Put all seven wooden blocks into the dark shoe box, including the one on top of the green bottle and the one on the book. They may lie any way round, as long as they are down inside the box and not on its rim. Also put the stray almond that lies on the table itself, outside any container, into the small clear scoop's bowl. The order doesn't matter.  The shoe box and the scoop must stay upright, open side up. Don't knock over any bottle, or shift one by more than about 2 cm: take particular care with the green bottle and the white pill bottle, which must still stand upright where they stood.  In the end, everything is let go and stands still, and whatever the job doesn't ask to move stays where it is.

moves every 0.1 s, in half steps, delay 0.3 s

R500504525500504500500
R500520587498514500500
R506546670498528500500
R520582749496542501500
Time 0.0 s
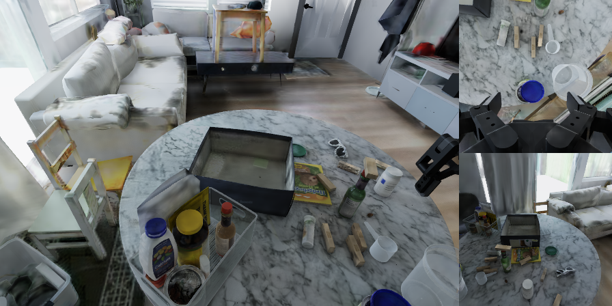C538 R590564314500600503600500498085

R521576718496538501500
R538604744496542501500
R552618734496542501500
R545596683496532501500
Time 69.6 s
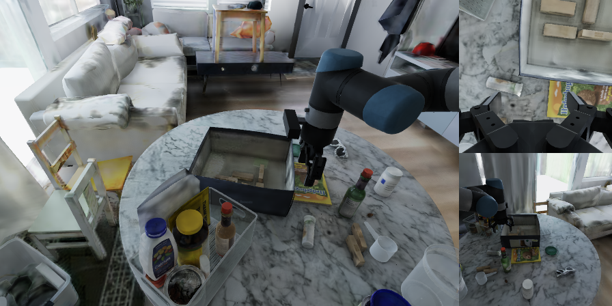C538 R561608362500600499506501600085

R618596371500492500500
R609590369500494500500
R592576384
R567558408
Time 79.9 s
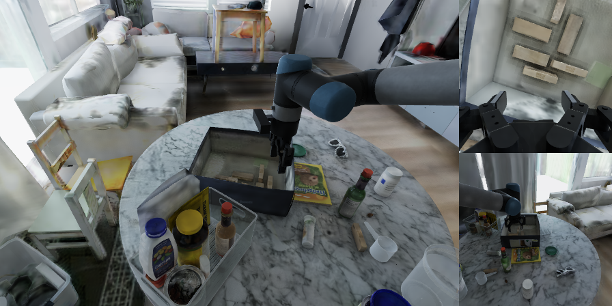C538 R543610386504600496480504598057

R529442478497466497485
R521464486497478497500
R516478492500488498500
R511490495500494498500
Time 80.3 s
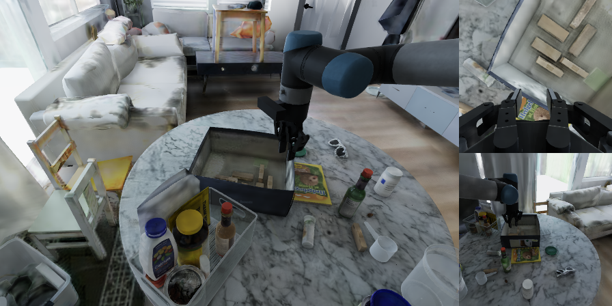C538 R547598382506600495460507591030

R508496498
R506498499
R506502499
R505502497
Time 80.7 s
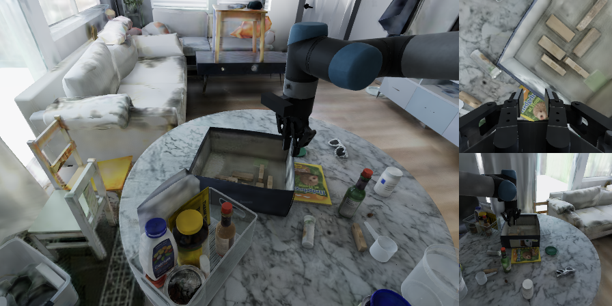C538 R548595381507600495455507589029

R505502497
R503502497
hold
hold
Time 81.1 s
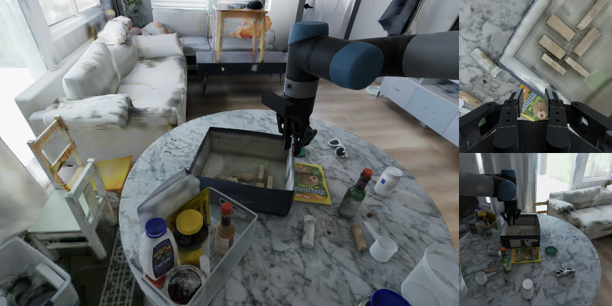C538 R548595381508600495455508589029

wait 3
R502502500500498500500
R511508495500492500500
R526518487498484499500
R544532476498472499500
R561544464497462497500
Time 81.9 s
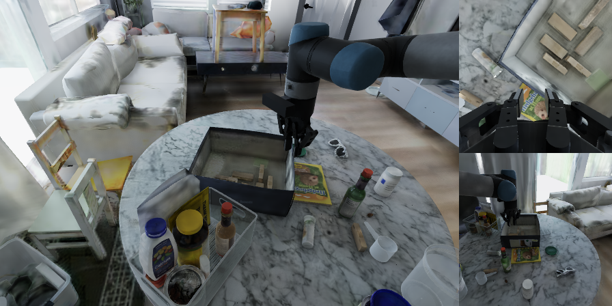C538 R549596381508600495455508589029

R578556451497452497500
R593566437497442495500
R607576425497436495500
R616582412495430495500
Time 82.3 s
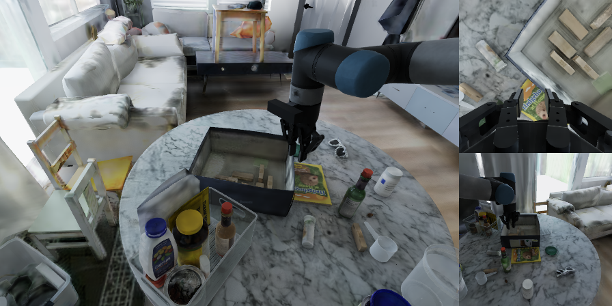C538 R554600377509599495444510582029

R621586401494426493500
R623586392492424494500
R621584384492426492500
R617580383492428492500
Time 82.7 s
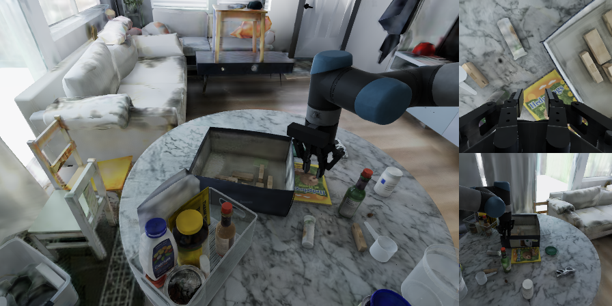C538 R567609368513599496425513564029

R608576383490432492500
R598568390490438494500
R584560402490446494500
R567548417493456496500
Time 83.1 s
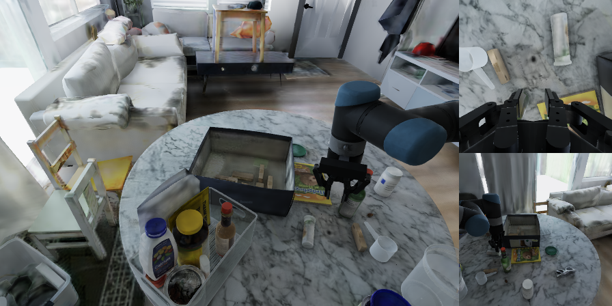C538 R582619354517598497409517538029

R548534438495468497500
R531522461498480499500
R517512479500488498500
R510506489500494500500
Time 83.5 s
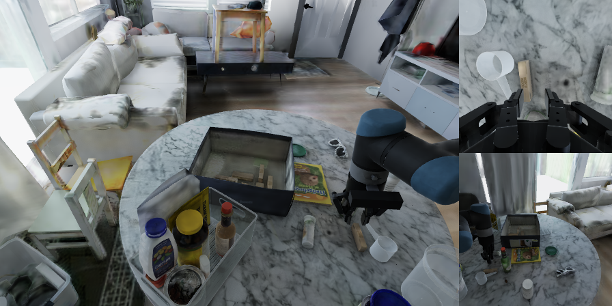C538 R591626343520598497404520517029

R503504497
hold
hold
hold
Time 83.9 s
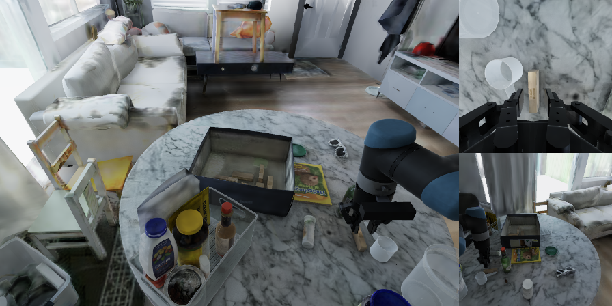C538 R594627340521598497403521512029

hold
R502512500
R503524497
R505536497
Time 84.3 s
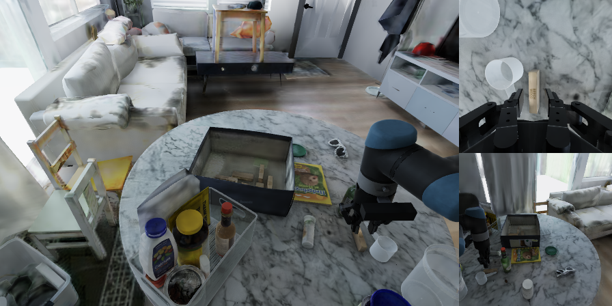C538 R594627340520598498403521512029

R507544494
R507548494498502499500
R509550494
R507546494
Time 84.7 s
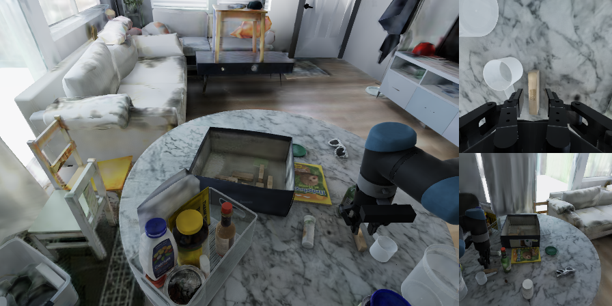C538 R594630340520598498403520512029

R507538494
R507532496
R505522497
R503516497
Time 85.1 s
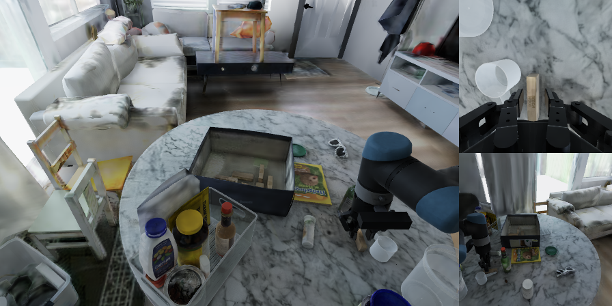C538 R595635340521598497403521512029

R501510498
R502508500
R502506500500502500471
R502504500500502500471
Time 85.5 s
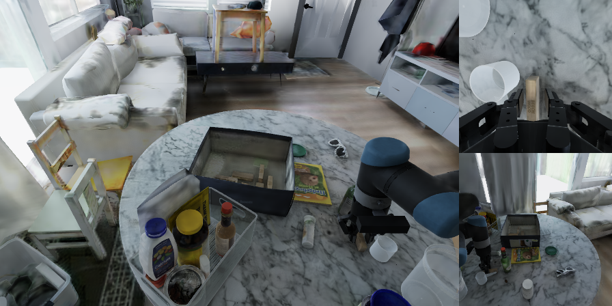C538 R595637339521598497403521513029

R501504498500502500471
hold
R496482499500500500484
R492458500500500500485
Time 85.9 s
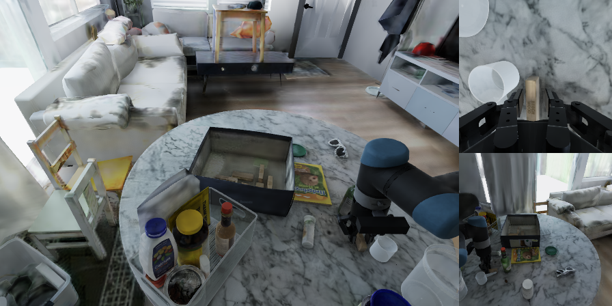C538 R595638339521598497403521513017

R484426502500500500486
R477398508500500500487
R468370512500500500487
R461350518
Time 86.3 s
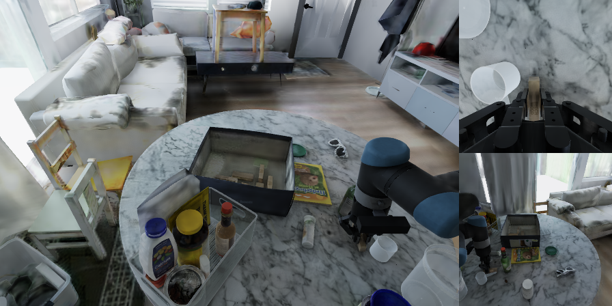C538 R595636339521598497403521513014

R456338524502502500490
R452330529
R460366523
R459370527
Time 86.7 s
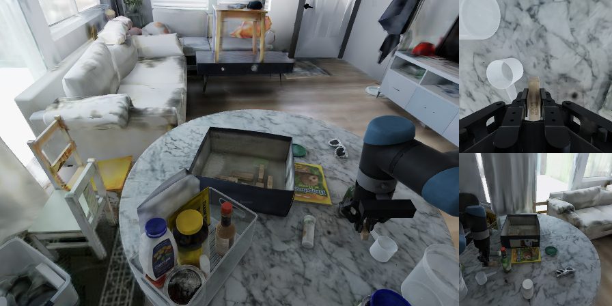C538 R592621341521598496403521513014

R458372529
R457374534500502502490
R458376536
R461390533
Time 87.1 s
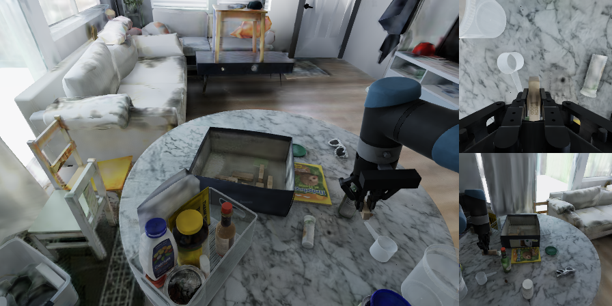C538 R587605344521598497403522514014

R464406530
R471428522
R477448516
R482466511
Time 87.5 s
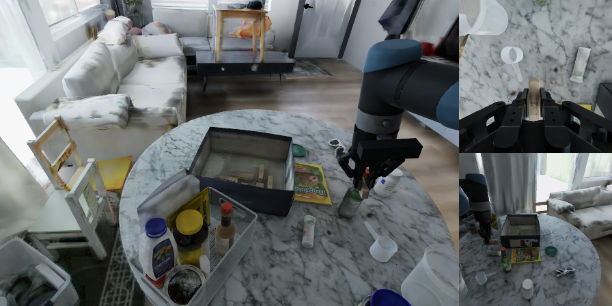C538 R583591349521598497403522515014

R487478505
R490486502
R492492500
R494494500
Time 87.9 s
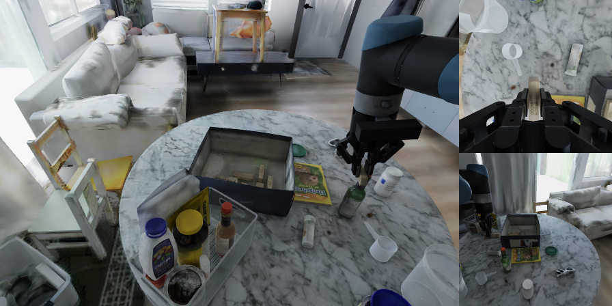C538 R581586351521598497403521515014

R493496498
R495496497
R496498499
hold
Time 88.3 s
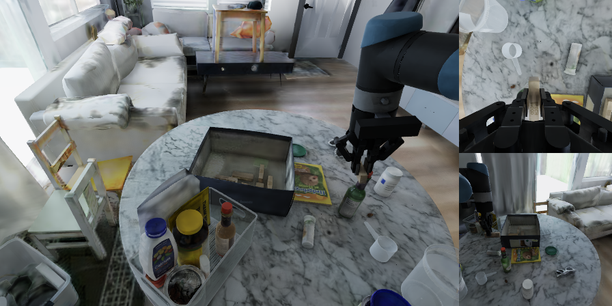C538 R580585351521598497403521515014

hold
hold
hold
hold
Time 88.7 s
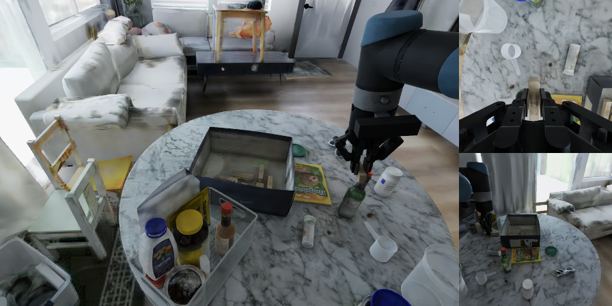C538 R579585351520598496403521515014

R496502509
R481504532
R459510566
R430522607500502500490
R401540645
R374562677
R351592699500504500490
R379580657
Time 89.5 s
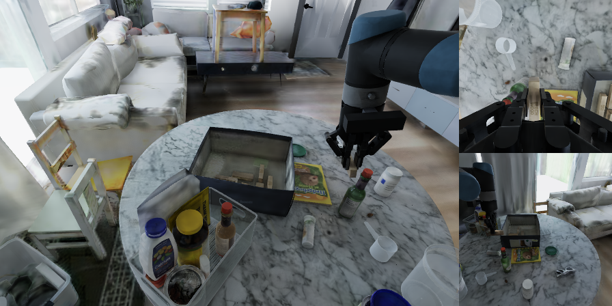C538 R574586360520598496403521515014

R370604661
R361630657
R350660662500502500490
R379634626
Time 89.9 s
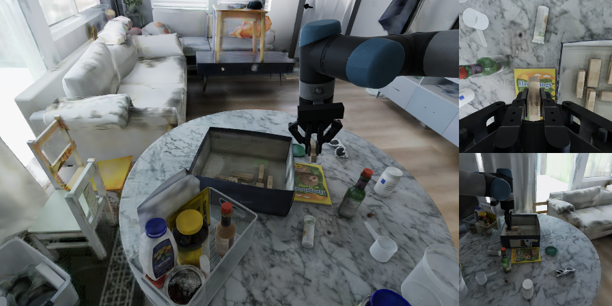C538 R558595381520598496404521517014

R379650616
R386656602500502500490
R391660590
R402650577
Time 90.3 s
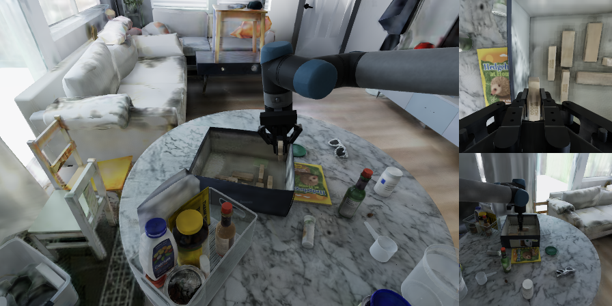C538 R542612399521598496404521517014

R425620554500502500490
R451582535
R472550520
R486528510
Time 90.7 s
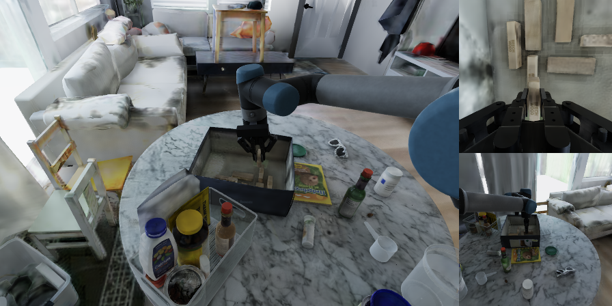C538 R530630409521598496404521518014

R493514504
R496508501
R498504500
hold
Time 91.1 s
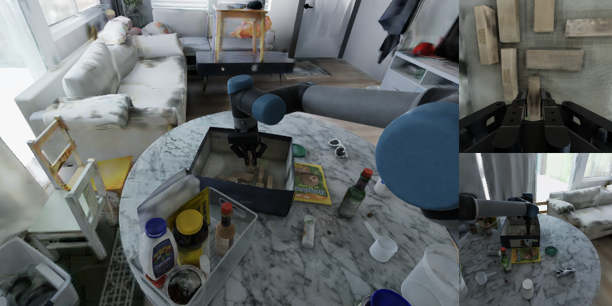C538 R526635411521598496404521518014

hold
hold
hold
R500496500502500500515
